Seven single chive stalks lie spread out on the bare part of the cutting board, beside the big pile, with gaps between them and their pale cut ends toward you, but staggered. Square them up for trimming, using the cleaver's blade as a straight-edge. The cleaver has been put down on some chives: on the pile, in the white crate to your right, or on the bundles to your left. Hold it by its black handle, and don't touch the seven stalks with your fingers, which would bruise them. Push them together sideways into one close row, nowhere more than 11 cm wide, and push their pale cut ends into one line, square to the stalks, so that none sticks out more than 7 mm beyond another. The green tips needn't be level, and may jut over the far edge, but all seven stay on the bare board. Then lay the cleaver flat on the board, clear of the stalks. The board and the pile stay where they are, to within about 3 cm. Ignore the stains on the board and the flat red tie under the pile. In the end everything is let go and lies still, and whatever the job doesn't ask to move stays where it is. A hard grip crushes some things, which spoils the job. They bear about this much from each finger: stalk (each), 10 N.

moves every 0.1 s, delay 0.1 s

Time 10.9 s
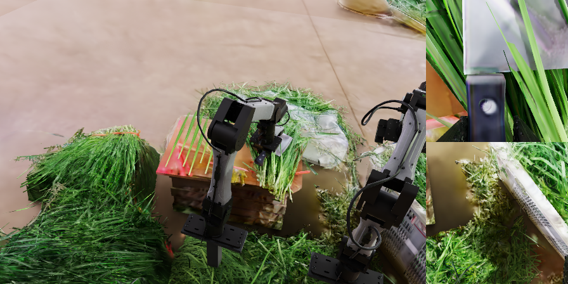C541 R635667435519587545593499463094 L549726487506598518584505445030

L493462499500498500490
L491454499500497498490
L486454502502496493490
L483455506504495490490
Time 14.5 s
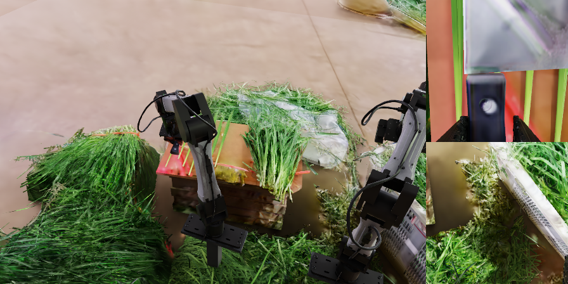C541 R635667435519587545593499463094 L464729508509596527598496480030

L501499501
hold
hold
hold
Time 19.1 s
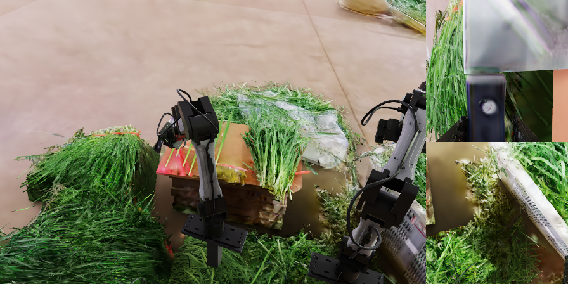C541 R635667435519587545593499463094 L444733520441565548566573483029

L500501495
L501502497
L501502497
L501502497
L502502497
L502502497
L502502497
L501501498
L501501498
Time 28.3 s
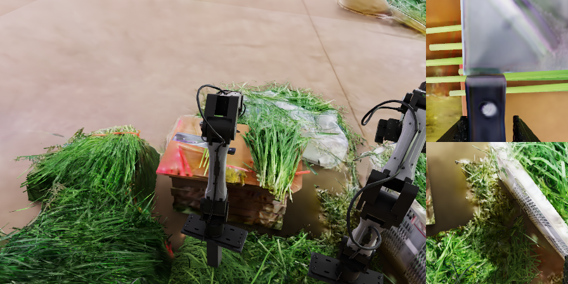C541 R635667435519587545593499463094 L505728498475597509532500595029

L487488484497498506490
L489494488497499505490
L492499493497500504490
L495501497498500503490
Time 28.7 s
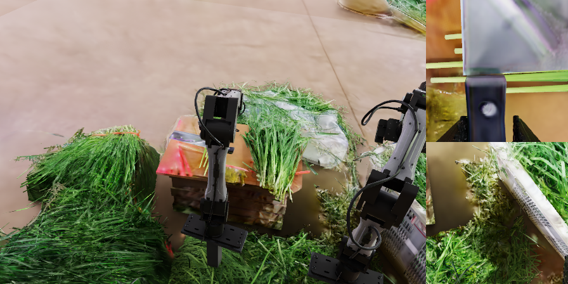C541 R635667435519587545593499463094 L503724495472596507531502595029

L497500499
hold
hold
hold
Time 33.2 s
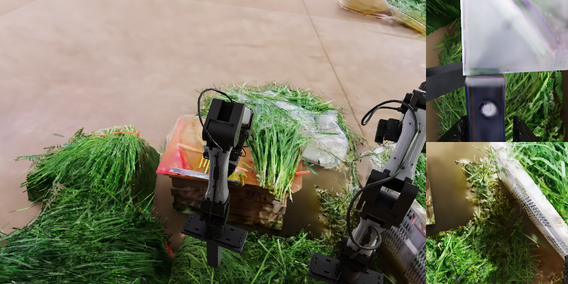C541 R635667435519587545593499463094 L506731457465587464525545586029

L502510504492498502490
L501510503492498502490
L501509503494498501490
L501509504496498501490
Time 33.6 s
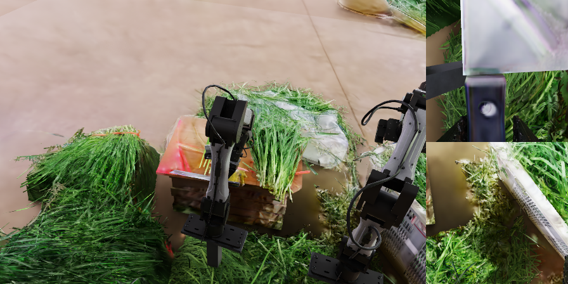C541 R635667435519587545593499463094 L507733458464584459524550583029

L502509504497499500490
L502509505
L502509506
L502508506
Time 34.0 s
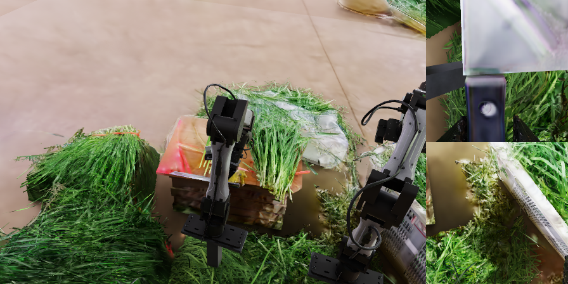C541 R635667435519587545593499463094 L507734457464583457523552582029

L502508506
L502507506
L501507505
L501507505
L501506505
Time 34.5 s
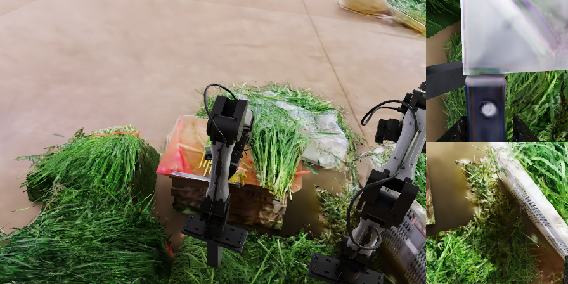C541 R635667435519587545593499463094 L507735458464583457523552582029

L501505505
L501503504
L500501502
hold
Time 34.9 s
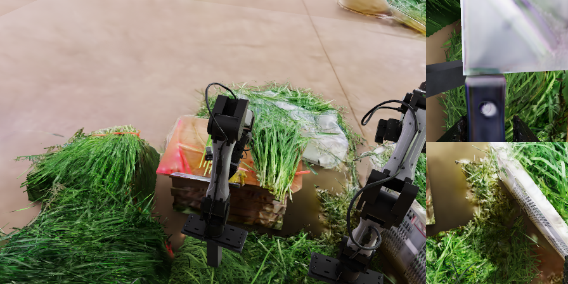C541 R635668435519587545593499463094 L507736459464583457523553582029

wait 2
L500503500
L500504500
L500504500
L500504500
L501503500
L501503500
L500503500
L500503500
L500503500
L500503500
L500503500
L500503500
L501503500
L500503500
L500503500
L501502502
L501502503
L502501507500499500490
L503501512
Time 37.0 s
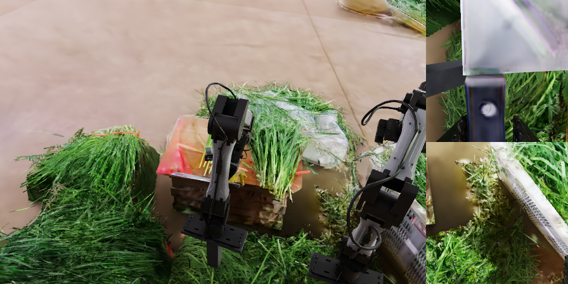C541 R635668435519587545593499463094 L507736459464582456522553582029

L504501518501499499490
L505501523503498498490
L506502529506499498490
L507503535508499497490
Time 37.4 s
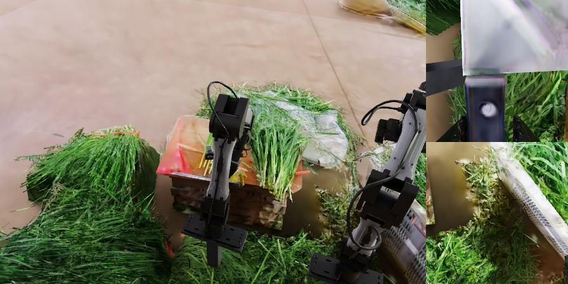C541 R635668435519587545593499463094 L508736460464579451520558579029

L508503539510500497490
L508504541512501497490
L509503542513501497490
L509503541512502497490
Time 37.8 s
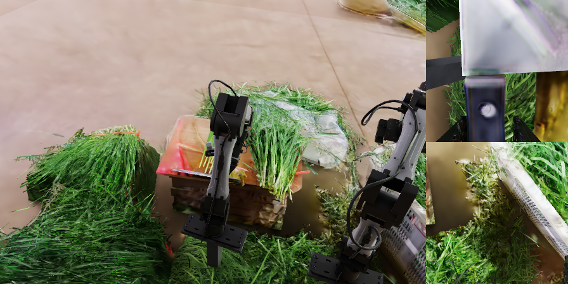C541 R635668435519587545593499463094 L508736465466580450519558579029

L509503541512502497490
L508502538511502498490
L507502534511502498490
L507501531510502498490
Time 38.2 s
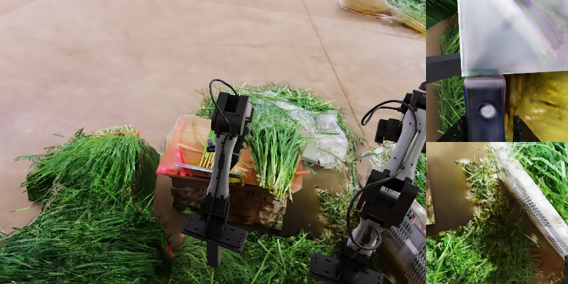C541 R635668435519587545593499463094 L510737471467582453520555581029

L506501530510501498490
L506501530510501498490
L506501529510501498490
L506500528510502498490
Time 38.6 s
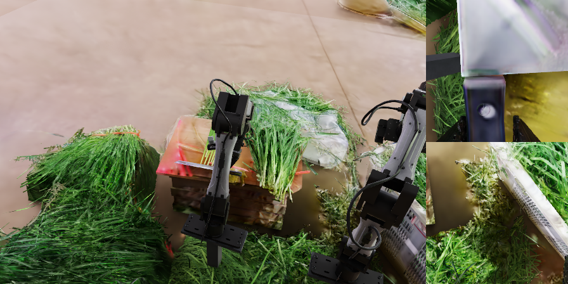C541 R635668435519587545593499463094 L511737475467583454520554582029

L506500527510502498490
L506500524509502499490
L505500522509502499490
L505500520508501499490
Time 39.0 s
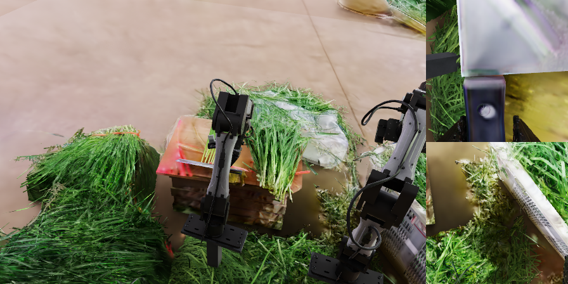C541 R635668435519587545593499463094 L511737477468583455521552583029

L505500520508501499490
L505500520508501499490
L505500519508502499490
L505500519509501499490
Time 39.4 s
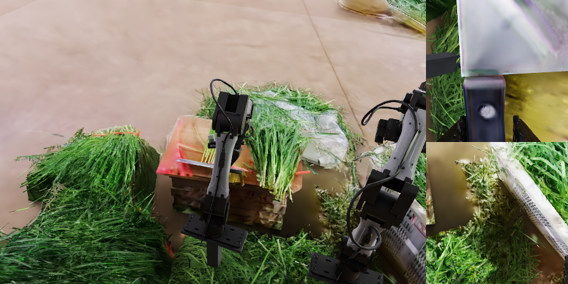C541 R635668435519587545593499463094 L511737478468583455521552583029

L504500516508501499490
L502499510505501500490
L501498505
L499497502
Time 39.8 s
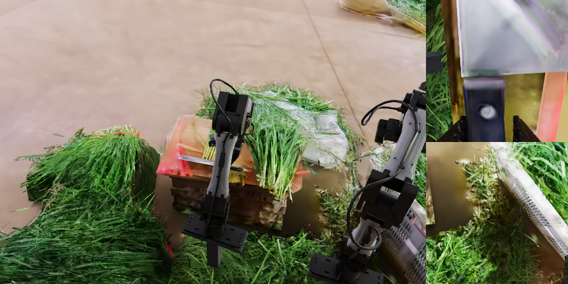C541 R635668435519587545593499463094 L512738482469587461521546586029

L498496499
L497496496
L497496495498501502490
L497496495
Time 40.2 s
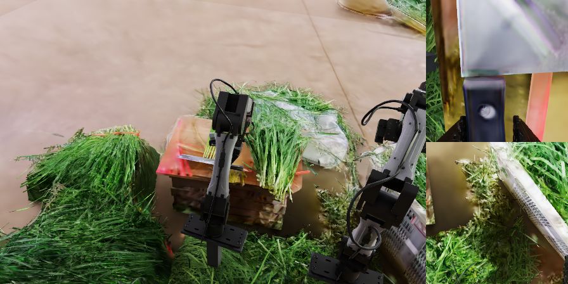C541 R635668435519587545593499463094 L513739483470588463522544587029

L497496495
L497496495
L497496495
L497496495
L498496495
L499496495
L499497494
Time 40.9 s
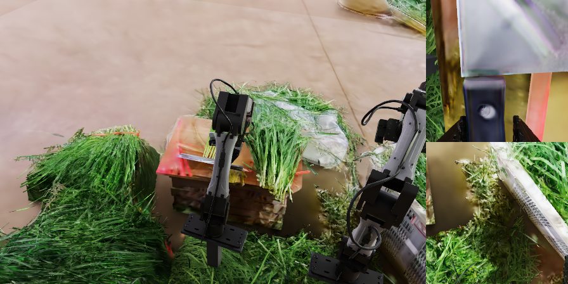C541 R635668435519587545593499463094 L512739484469588464522544587029

L499497494
L499495492497499500490
L498493490496499499490
L498487486496498497490
L497481484497497494490
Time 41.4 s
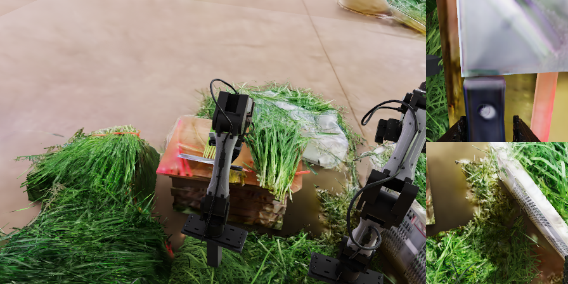C541 R635668435519587545593499463094 L512738483468587462522546586029

L497471483503497493490
L498462484508498492490
L496462489511503491490
L494469494511508490490
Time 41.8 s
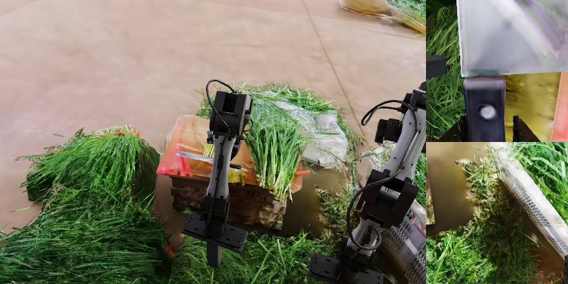C541 R635668435519587545593499463094 L510731479470589466525541588029

L488483499508516490490
L483493506506522491490
L480499515507528491490
L479500523509531491490
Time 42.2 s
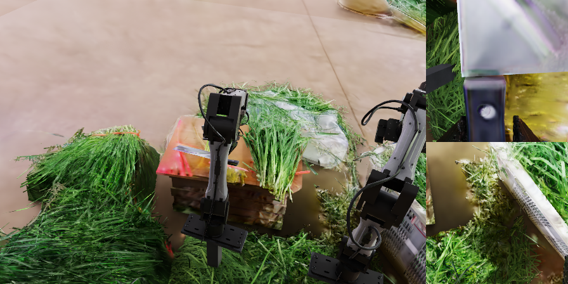C541 R635668435519587545593499463094 L506724477473593473541536584029

L478499527511533492490
L477498531512534492490
L477498534513535492490
L477498537514536492490
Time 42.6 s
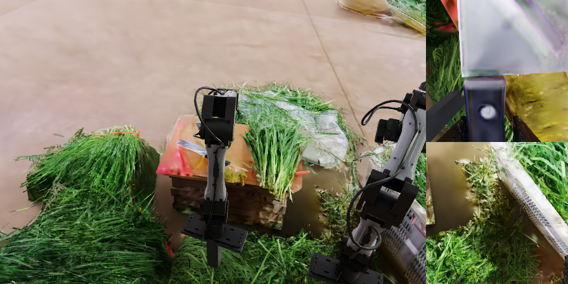C541 R635668435519587545593499463094 L499724480475595482566530568029

L478498539514536492490
L479497542515536492490
L481496546516536491490
L484496548516537490490
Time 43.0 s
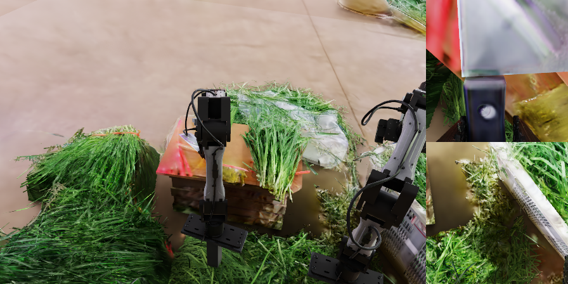C541 R635668435519587545593499463094 L490725485479597491587523544029

L486495551517537489490
L488494555518537489490
L490494558518535489490
L491495560518533489490
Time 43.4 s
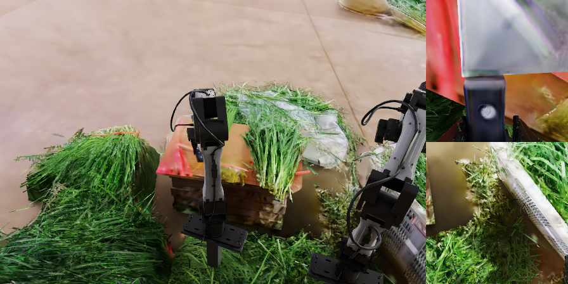C541 R635668435519587545593499463094 L484725491485599499598515515029

L495497556517529490490
L497497552517525491490
L500496546516518492490
L501495543516514492490
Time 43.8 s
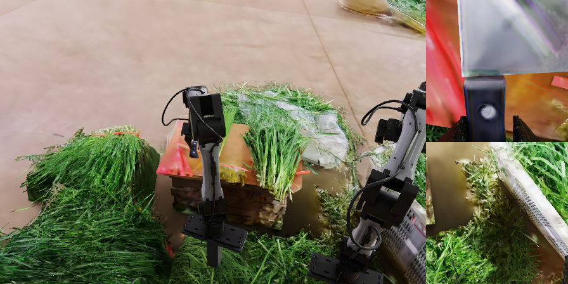C541 R635668435519587545593499463094 L481726498493600503599508490029

L502495539516509493490
L502495536515505494490
L502494535515503494490
L502494535515502494490
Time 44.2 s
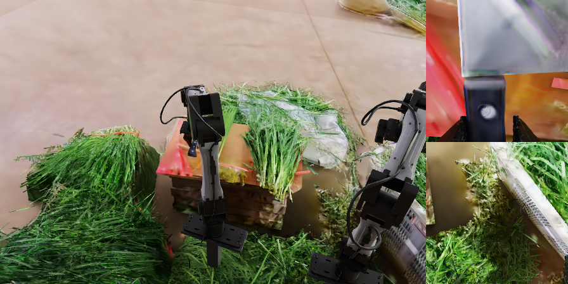C541 R635668435519587545593499463094 L481726499495600504598506482029

L502495535515501494490
L502495532514501495490
L502496527512500497490
L502497521510500498490
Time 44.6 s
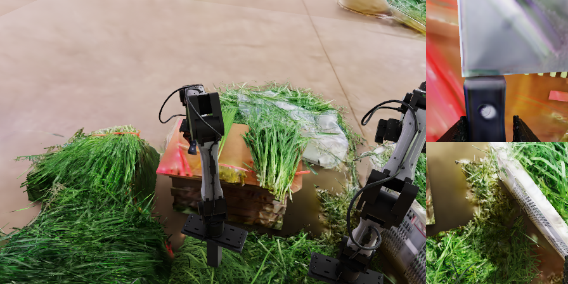C541 R635668435519587545593499463094 L481725503499600510598503481029

L500497516508500499490
L499498511505500500490
L499499506
L499499502
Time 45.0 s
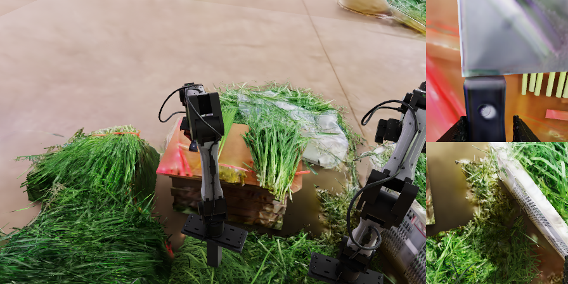C541 R635668435519587545593499463094 L482725508501599516598502481029

hold
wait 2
L495501499
L491503499
L481507497500500502490
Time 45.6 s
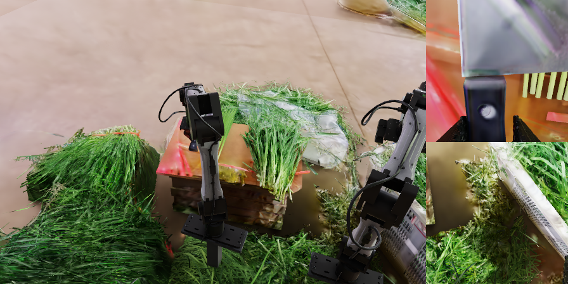C541 R635668435519587545593499463094 L481725508501599517598502481029

L472511496
L466514495499501503490
L463518493498501504490
L465520493498502504490
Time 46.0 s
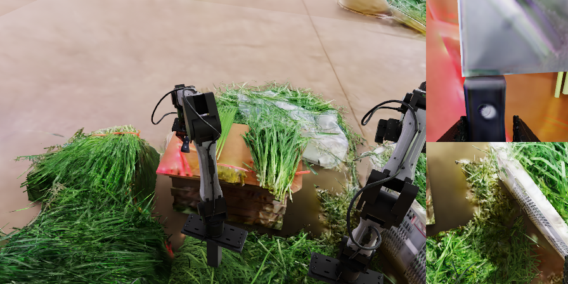C541 R635668435519587545593499463094 L472727508499598518599504484029

L468519493498503504490
L478515494498503504490
L484518494498503503490
L489520494498503503490
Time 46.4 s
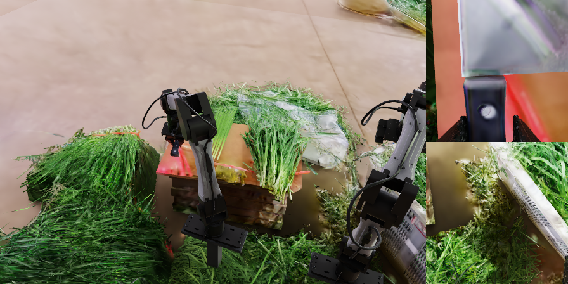C541 R635668435519587545593499463094 L462731507497598519598506484029

L492519493498502503490
L495521491497501502490
L497521491496501502490
L498521492496501502490
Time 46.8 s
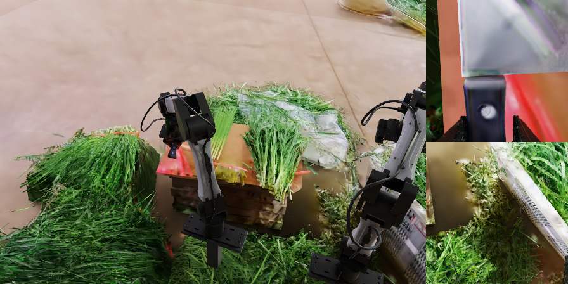C541 R635668435519587545593499463094 L460734508496598520598507482029

L499519492496500501490
L499518491496500501490
L499517491497500501490
L499518490497500501490
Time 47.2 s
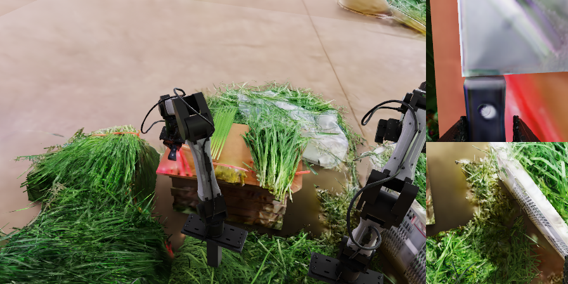C541 R635668435519587545593499463094 L460737508496598520598507481029

L500517489496500501490
L500516490496500501490
L500513491496500501490
L500512490496500501490
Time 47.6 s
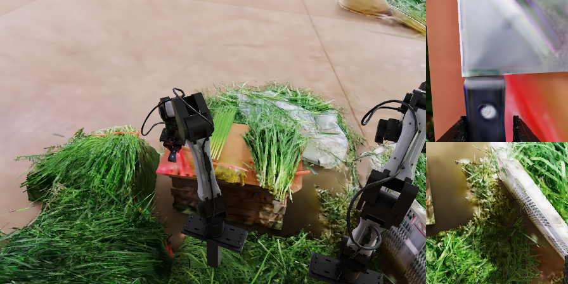C541 R635668435519587545593499463094 L460739508496598520598507482029

L501511490496500501490
L501510489496500501490
L501510489496500501490
L501510489496500501490
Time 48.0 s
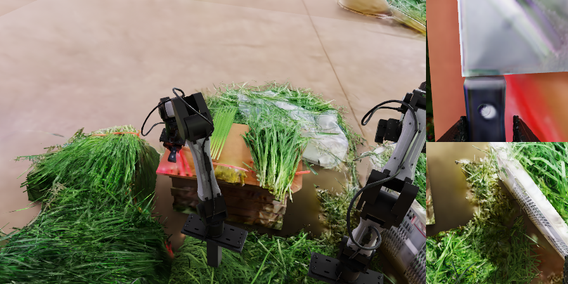C541 R635668435519587545593499463094 L460740508496598520598508482029

L500508490496500501490
L499504494
L499502497
L500501498
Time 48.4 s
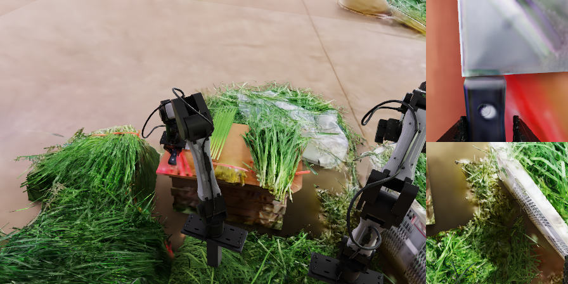C541 R635668435519587545593499463094 L460742506496598518598508481029

hold
hold
hold
L501501499500500500516
L501501499500500500516
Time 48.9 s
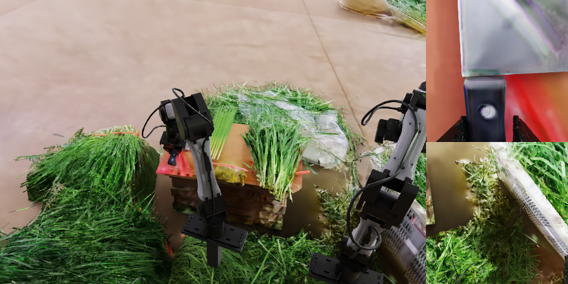C541 R635668435519587545593499463094 L460742506495598517598508481030

L500500500500500500515
hold
L501501498
L501501498
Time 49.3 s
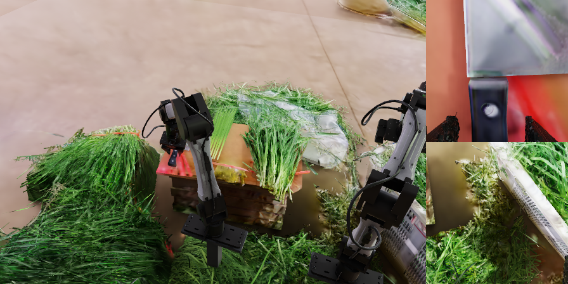C541 R635668435519587545593499463094 L459742506495598518598509481044

L502494497
L502488496
L504471492
L505454490501500499500
L510437490506500499540
L514426492511500498540
L523427490516501495529
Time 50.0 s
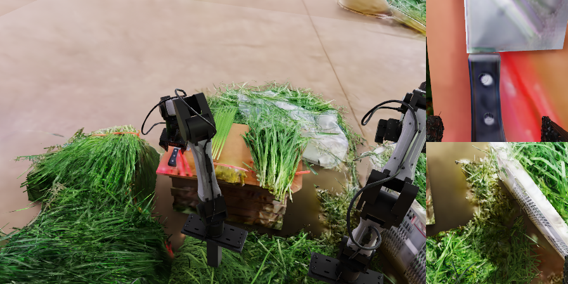C541 R635668435519587545593499463094 L461733504495598518598509481074

L532434488520502492510
L539441486522502489505
L542447485524502487500
L543447489525502486500
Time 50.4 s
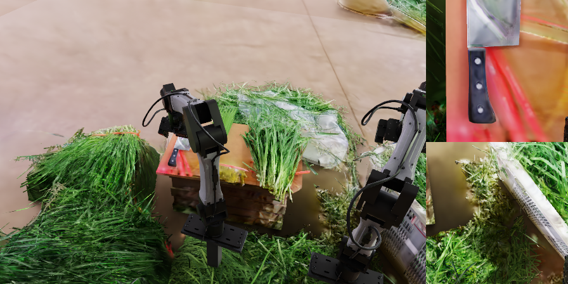C541 R635668435519587545593499463094 L468714499498593536598509481093

L542445492527502487500
L537447497527502488500
L534451500526502489500
L527462503520502490500
